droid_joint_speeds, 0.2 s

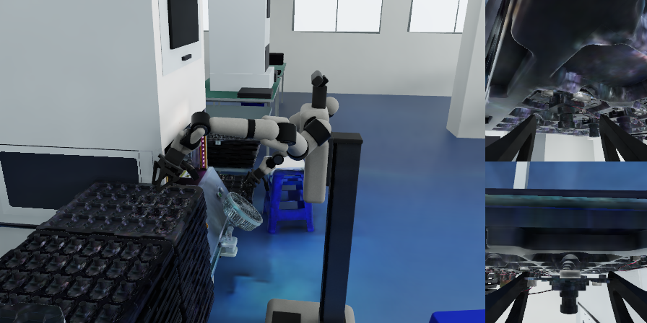R joints 34 82 -1 -110 -119 3 -3, 351 -397 -166, 74 6 -67, -10 100 -2, 68. L joints 39 127 60 -70 -34 -57 -34, 518 545 227, 49 32 -81, -54 84 0, 55. Camera 66 1790 782, 13 -93 -34, -99 -13 0

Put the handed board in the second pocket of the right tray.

[-0.10, -0.22, -0.04, 0.13, -0.17, -0.09, 0.09, 0.42, 0.00, 0.00, 0.00, 0.00, 0.00, 0.00, 0.00, 0.38]
